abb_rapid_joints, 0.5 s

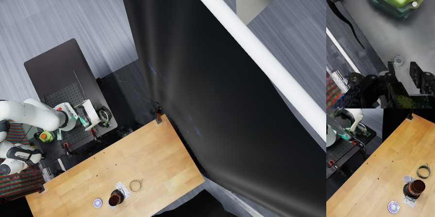R joints -64 7 4 -163 -15 157 -15, 133 -255 31, -21 13 -97, 52 85 0, 30. Camera 535 555 1539, -19 10 -98, 46 89 0
MoveAbsJ [-64.0,7.0,3.9,-163.5,-14.9,157.4,-15.3], vmax, fine, tool0;
g_MoveTo 30.0;

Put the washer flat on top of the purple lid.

MoveAbsJ [-63.0,12.1,0.2,-165.3,-20.0,166.4,-11.4], vmax, fine, tool0;
g_MoveTo 29.8;
